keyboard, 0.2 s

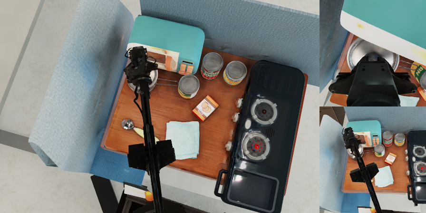R -62 959 309, -1 100 0, 99 0 16, 16. Camera 1039, -1 98 21, 100 1 0

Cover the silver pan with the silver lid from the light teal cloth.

> f6 s2 x16
